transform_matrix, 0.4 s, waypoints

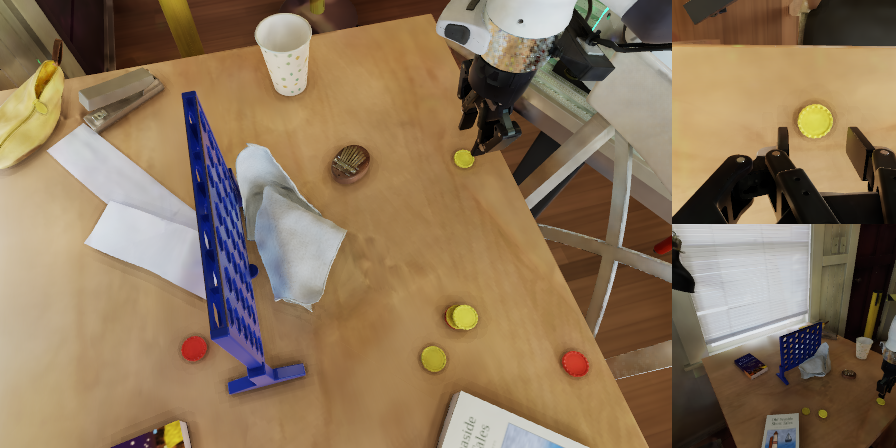R 289 -77 54, -1 1 -100, 48 88 0, 47. Camera 714 81 587, -30 -32 -90, -73 68 -1
matrix: -0.878 0.479 -0.006 0.289 0.479 0.878 0.006 -0.077 0.008 0.002 -1.000 0.054; gripper: 0.047

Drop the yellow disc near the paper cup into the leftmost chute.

matrix: -0.874 0.486 0.003 0.296 0.486 0.874 -0.002 -0.077 -0.003 -0.001 -1.000 0.052
